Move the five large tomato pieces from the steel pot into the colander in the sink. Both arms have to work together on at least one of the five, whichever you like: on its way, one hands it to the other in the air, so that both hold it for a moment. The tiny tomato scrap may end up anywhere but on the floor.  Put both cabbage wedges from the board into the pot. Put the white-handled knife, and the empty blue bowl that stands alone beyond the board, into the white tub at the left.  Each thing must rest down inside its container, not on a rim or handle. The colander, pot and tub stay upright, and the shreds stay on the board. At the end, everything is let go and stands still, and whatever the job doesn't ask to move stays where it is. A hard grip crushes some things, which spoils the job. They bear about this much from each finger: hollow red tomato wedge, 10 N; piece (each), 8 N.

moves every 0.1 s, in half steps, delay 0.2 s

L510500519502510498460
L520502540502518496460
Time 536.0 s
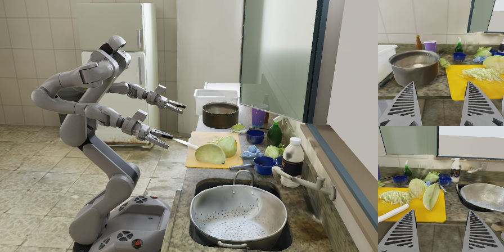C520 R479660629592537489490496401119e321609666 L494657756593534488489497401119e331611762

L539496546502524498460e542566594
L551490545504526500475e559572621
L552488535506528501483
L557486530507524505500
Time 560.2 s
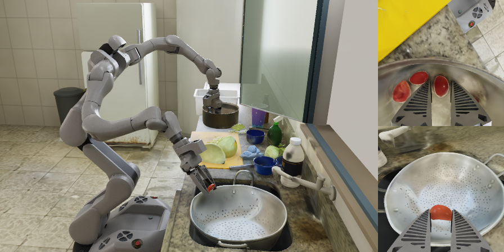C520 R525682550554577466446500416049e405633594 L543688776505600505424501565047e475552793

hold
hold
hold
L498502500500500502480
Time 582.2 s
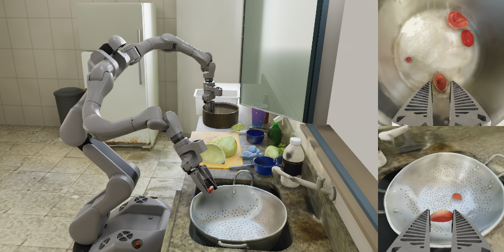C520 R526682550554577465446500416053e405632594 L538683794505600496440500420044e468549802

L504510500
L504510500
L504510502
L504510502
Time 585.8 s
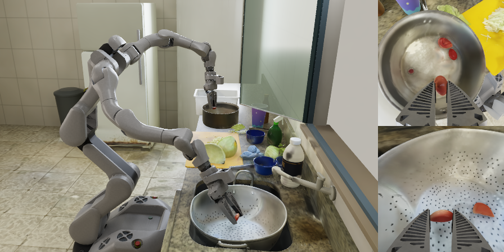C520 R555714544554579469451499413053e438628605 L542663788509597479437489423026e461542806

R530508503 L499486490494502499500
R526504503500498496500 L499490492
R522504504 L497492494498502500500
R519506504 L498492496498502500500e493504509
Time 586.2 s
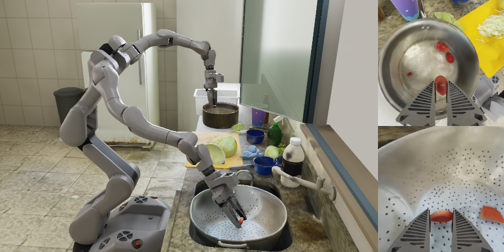C520 R559717544555578469452500413053e444626609 L542661786509597476436487424026e460542807

R519502504 L500492496e493504511
R517500504500498498500 L492502499498500500500
R516500502 L490502499498502500500
R514502503 L496496498
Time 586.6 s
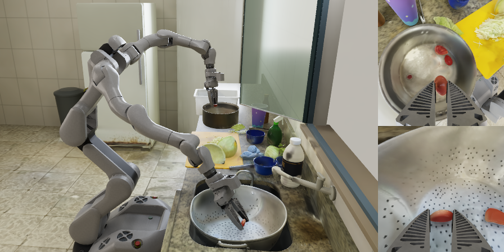C520 R561719544555578469452500412053e447625612 L542659785510596474435486425026e459542808

R515498505 L498496498
R513494505
R508494503
R506494503
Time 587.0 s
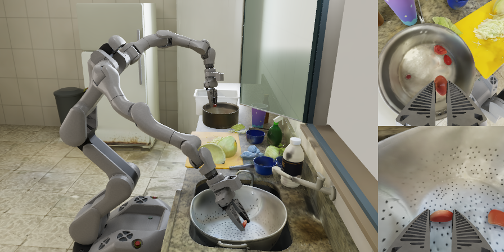C520 R562720544555578470452500412053e450623614 L542659784510596474435486425026e458543808

R506496503
R504498502
hold
R504496502
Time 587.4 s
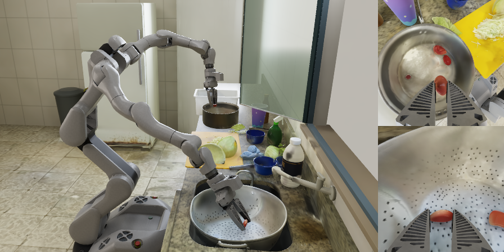C520 R562720545555578470452500412053e450623614 L542659784510596474435486426026e458543808

hold
hold
hold
hold
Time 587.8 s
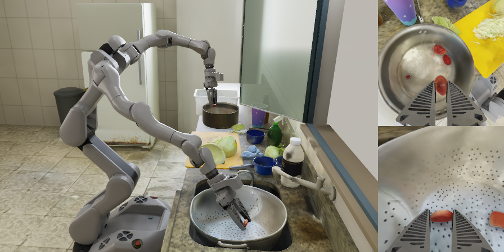C520 R563719545556577470452500412053e450623614 L542659784510596474435486426026e458543808

R500500500500498500517
R500500500500498500517
R498500498500500500511
hold
hold
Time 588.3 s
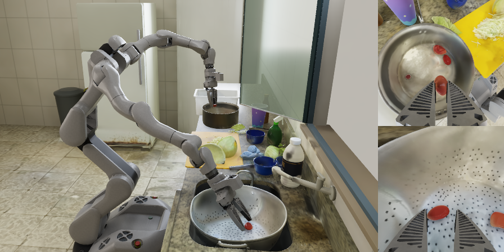C520 R563719545556577470453500412069e450623614 L542659784510596474435486426026e458543808

R496504500
hold
R491474507 L498496484494502501500
R481448512 L499492466490502499500
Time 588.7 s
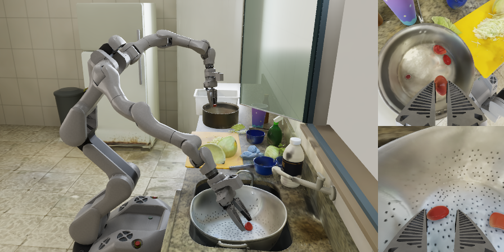C520 R563719545556577470453500412069e448624612 L542659784510596474435486426026e458543809

R473438509498492498500 L500488458488504497500
R471440507498486496500 L499488454488504497500
R474436503495486494500 L499486450488504497500
R480460498496490498500 L500490464490504497500
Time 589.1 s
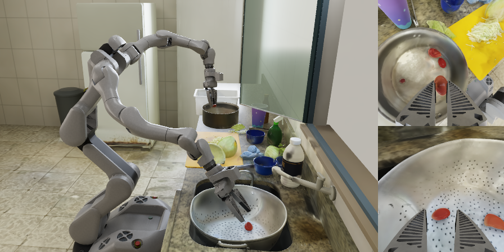C520 R561704548561575473457502410069e436627603 L541657777509594466433481429026e457543810

R483462510498488496500 L503490468492504497500
R489446525497486492500 L500486460490504497500
R487436529495484490500 L499486450488504497500
R486464520495488494500 L501490466490504497500
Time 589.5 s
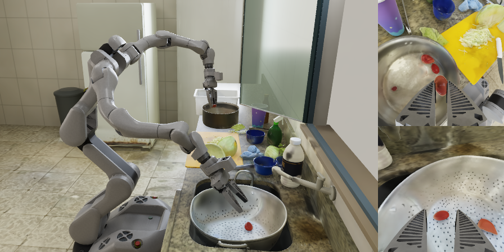C520 R559694549566572476464502407069e428627597 L540655771510592461431478431026e456544811

R486466522495486494500 L501492468490504497500e497514510
R492450535495484490500 L498490460490504497500
R492436537495482486500e446498479 L494494456488504499500
R491464529497486492500e463502490 L497494468492502499500
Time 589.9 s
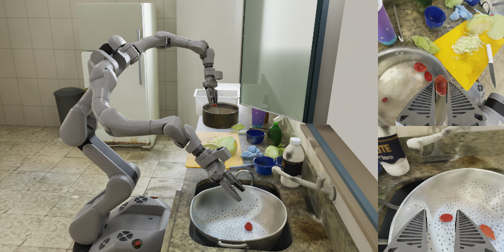C520 R557681555573566481474501403069e417626592 L540653763510588454428474435026e456545812

R490474535493484493500 L498492464490504499500
R495458547491480487500 L497488454488504497500
R495456547490478485500 L497488452486504497500
R494468555490476485500 L497486446486506497500
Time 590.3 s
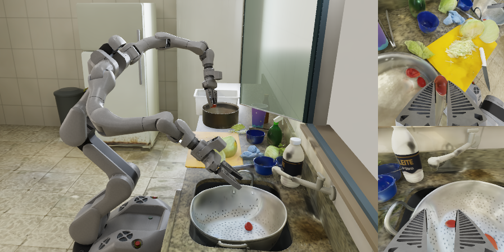C520 R557673562579560487484499401069e410625589 L539651756510585448427471439026e455546813

R494470563488472483500 L496486438484506498500
R495484549491480489500 L495490452488504497500
R493488549491480487500 L495490452488504497500
R496476563488474481500 L496484440484506498500
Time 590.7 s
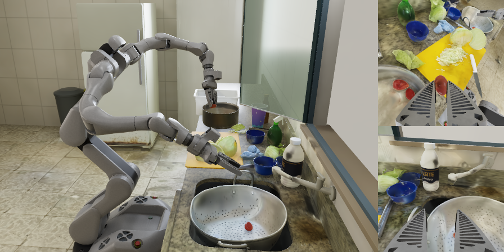C520 R557666573587549497501493400069e399624586 L538648746509579440424466445026e455548814

R493490549493480487500 L498490456488506497500
R489492549491480487500e471512509 L495492454488506497500e503520506
R488478562486474481500e467516511 L492486439484506498500e505522506
R489492551493480489500 L490500459488504501500
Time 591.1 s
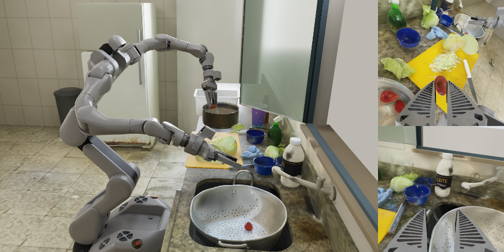C520 R556661582592539507515484402069e393624586 L537645736508573432421463451026e456550814

R485494550493480489500 L494498458488504499500
R484480560488476481500 L496486442483504496500
R485488548493482487500 L495490454488504497500
R481488548493482487500 L495492454488504499500
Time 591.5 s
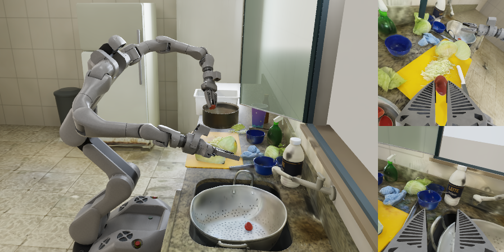C520 R554658593593531519527476407069e389626588 L535644727507567426419460457026e457552814

R478478559488476481500 L496486442484506498500
R481486546491480487500 L495490454488504497500
R479490546491480489500 L493492454488504499500
R472484559486476483500 L494488442486504497500
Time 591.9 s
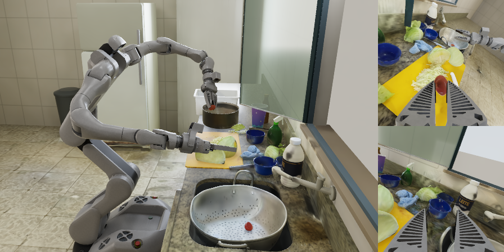C520 R550654602593523529536466413069e385626589 L534642718505560420417458463026e459554813

R477488549491480487500 L497492454488504497500
R473490549491480487500 L495492454488504499500
R468484560488476483500 L494486444486506497500
R473486549491480487500 L495490454488504497500
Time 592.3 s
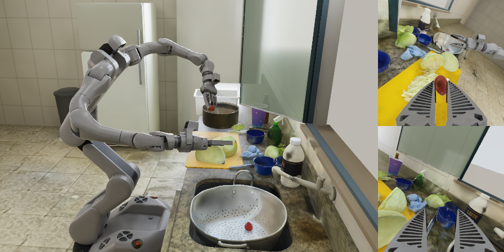C520 R546651610590517539543457420069e384627589 L533640710503554416416456468026e461556812

R473484547491482487500 L495492452488504499500e514524495
R466480560486476483500e501514510 L494488442484504500500
R471486551488480485500e503516512 L492502457488504501500
R473482547490482485500 L494500456488504499500
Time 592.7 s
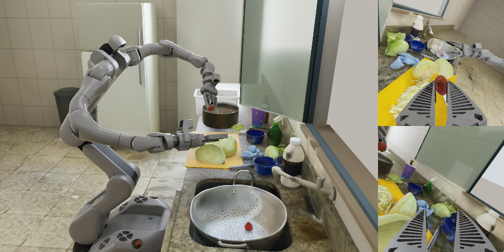C520 R540647621585512551549446432069e384628590 L532637700501546411414455476026e463559811

R466478558488476483500 L498488444486504497500
R471482549490480485500 L497492454488504499500
R473480547488480483500 L497494454488502499500
R464480558486476481500 L496490444484504498500
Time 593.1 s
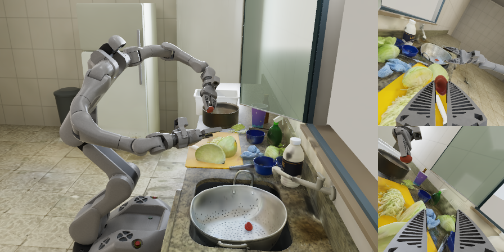C520 R534643631578506563551435443069e386630591 L530637691498538408413454482026e467563808

R471480547490482485500 L497494452488504497500
R473482549490482485500 L497496452488502499500
R466482562486476481500 L498492446486502499500e518534482
R473482551488480485500 L500496456490502499500
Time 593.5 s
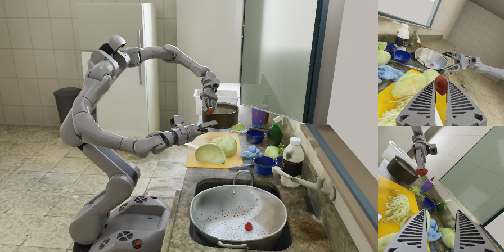C520 R528640642569504572550425456069e389632592 L529634681496530405412454489026e471567804

R483482552490482485500 L496510458490502501500
R483488566488478483500 L499508452490502499500
R486482562490480483500 L499504452490502499500
R505484550495488488500 L500504462494500499500
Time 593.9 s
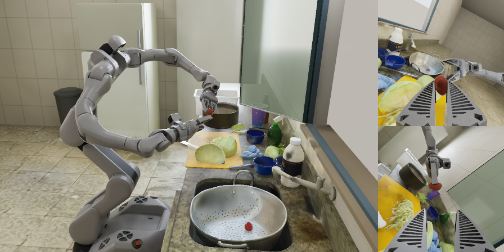C520 R524637653559503581547418468069e394634593 L528635672494523403411454494026e474572801

R516494543497494494500 L503504470
R520498534 L506500475496500500500
R517498528 L504498479
R513500525498498498500 L504500483
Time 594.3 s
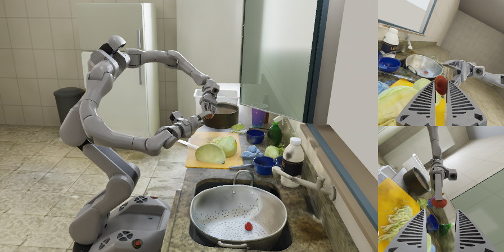C520 R526636660556502583545415472069e398636595 L527636667494522403411454496026e476574797

R510500521 L505498485
R510500515 L507498489
R507502513 L507498491
R507502513 L507498491
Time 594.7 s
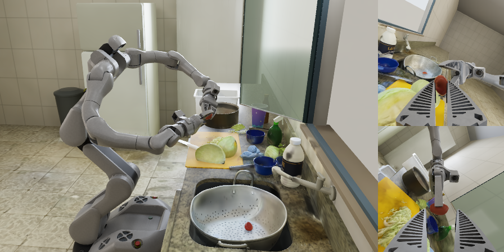C520 R528636663555502583545415472069e401637597 L527637665493521402411454497026e477575796

R508500515e513510513 L507498491
R507500513500498498500e513510513 L507498491
R505500510 L509496493
R501502506 L510496495e498510502
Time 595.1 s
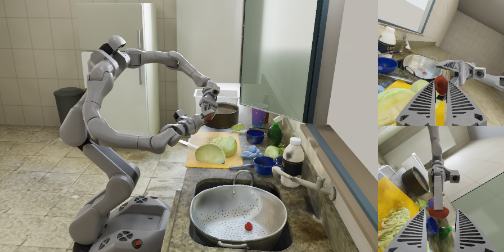C520 R530636665555501583544415472069e402638598 L527637664493521402411454497026e477576795

R497502506 L508496497e498510504
R497504506 L504508502
R497504506 L504506502
R496502504 L504504500
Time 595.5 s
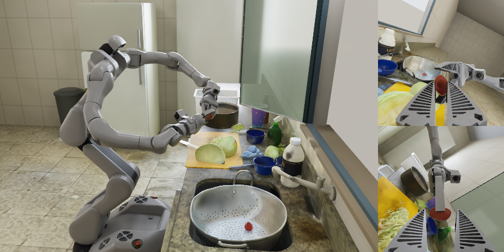C520 R530636665555501583544415472069e403639599 L527636663493520402411454497026e477576795

L504502500
hold
hold
hold
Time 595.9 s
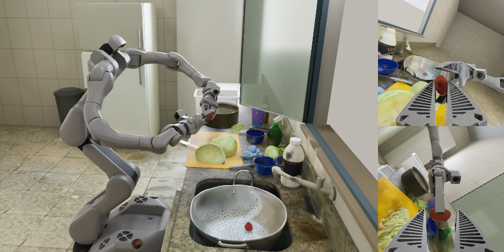C520 R530636666555502584544414473069e403639599 L528637663494520402411454496026e477576795

R496502502500500500473
R494502505500500500473
R496502500500500500487
hold
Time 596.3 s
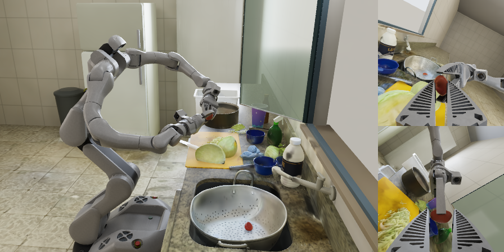C520 R529637667554502584544414473041e403639599 L528637663494520402411454496027e477577795

hold
hold
L500498500500500500518
L500498500500500500518
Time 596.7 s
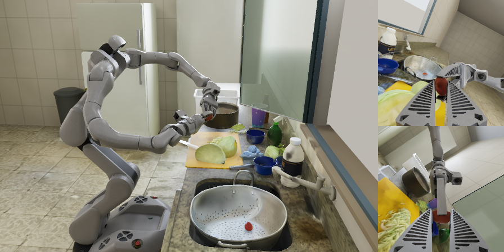C520 R529637667554502584544414473042e402639599 L528637663494520402411454496027e477577795

L500500500500500500510
hold
hold
hold
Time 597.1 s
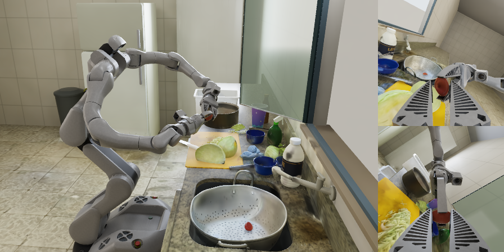C520 R528637666554502584544414473042e402638598 L528636663494520402411454496043e477576796

R493504473 L502496520
R486508445 L502492538
R487514429503508506500 L503494554
R490516427505514512500 L502498558504498502500
R490520439507516513500 L503498554506496501500
R498524442510522517500 L508500559510494503500
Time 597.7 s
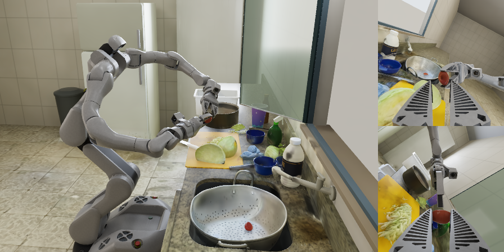C520 R527638652559502580545417468042e397636596 L529635673495521402412454494043e474574800

R504526441514526521500 L515508569517492506500
R500526462512518517500 L513506549513494505500
R502528464512518517500 L515506549513492505500e477492527
R511522449514526517500 L516514561517490506500e473490531
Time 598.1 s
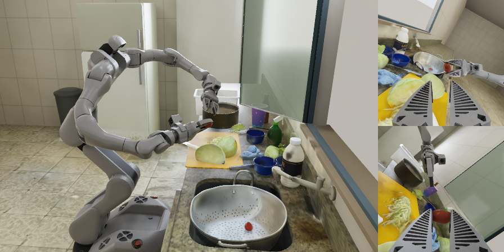C520 R527641643569503572548423457042e388634594 L532635682499528404413452487043e470571806

R506522463512518515500 L509516551513492507500
R503528466512518517500 L511512549515492507500
R511522451514526519500 L516512561519490508500
R505524465512520515500e465500510 L513508547515492505500
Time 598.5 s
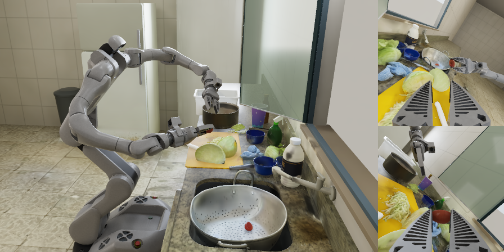C520 R529643634578504562547432444042e380632594 L535637692503537407416450477043e466568810

R503530466512518515500e469504513 L513510549515492505500
R509526449516526516500 L514516561517488508500
R506520463511520513500 L513510547513490505500
R505526465512520515500 L513508549515490505500
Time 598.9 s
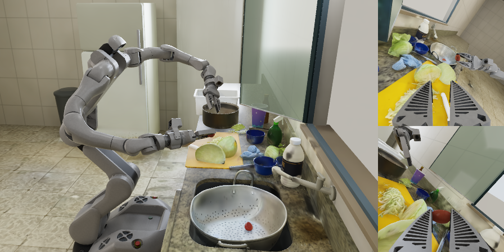C520 R531647624588508548543443430042e373631595 L539640704508549413421450465043e463564812

R509522449516526518500 L512514561519490508500
R504522463512518515500 L509508545513492505500e489498509
R502526464512518515500 L513510549513490505500e487500511
R507524447516526516500 L508524563517488508500
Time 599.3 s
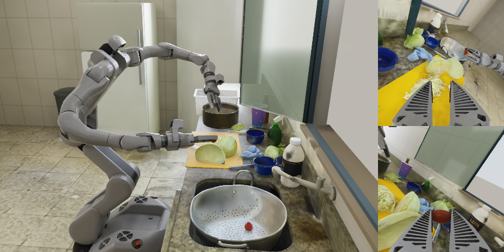C520 R533651615592513536538453420042e369630596 L542641713512557419425451455043e460561814

R504520463511520513500 L507518550515490507500
R502524464511520513500 L513508549515490505500
R505524447514526517500 L512512561517488506500
R500520464511520513500 L511506547513490505500
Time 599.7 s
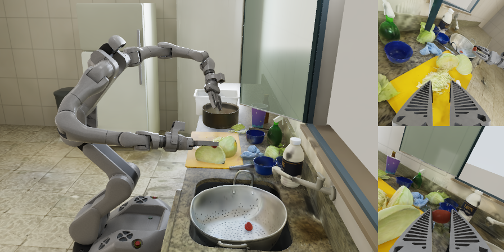C520 R534654608595518525530461413042e367630596 L544644722515565425430453446043e459560815

R498522464511520513500 L509508549513490505500
R501526448514526517500 L510514563517488506500
R500520464509518513500 L507510548513490505500
R500516464509518513500 L507510548515490505500
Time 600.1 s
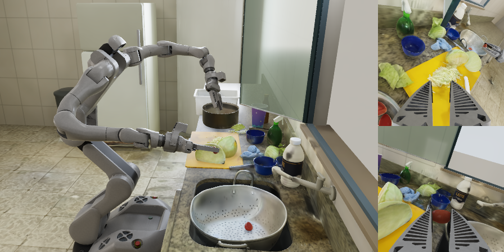C520 R534658597596527510518472406042e367630597 L546646733518573434436457436043e458558815

R500520446514526517500 L506514562519488506500
R502514462509520511500e517516506 L505508546513492505500
R500514464509520511500e523518508 L504508544513490505500
R497522448514526517500 L506516560517488506500
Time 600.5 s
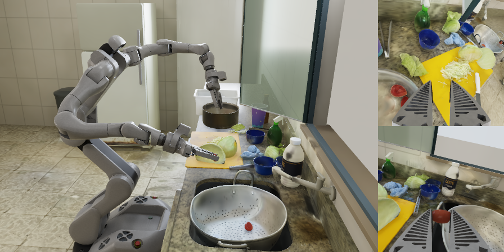C520 R534662588593536498505480402042e370632597 L548648744520580444443463427043e457556815

R498514464509518513500 L502512544513492507500
R498510462509518511500 L502512544513492507500
R495520448514526517500 L506520562519488506500
R491526435514532521500 L507524570523486508500
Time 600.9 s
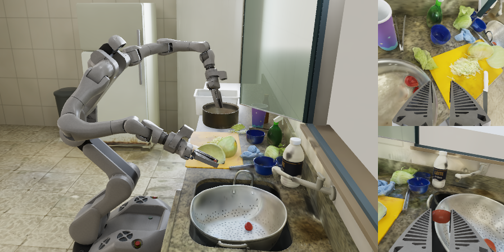C520 R532667579588546487491488401042e376635597 L550651754521586454450469419043e459554813

R493524434514532521500 L502526562523486510500
R492530439516530520500 L501536548523486510500
R492528441516530520500 L500548538521488510500
R493528446514528519500 L496560521519490512500
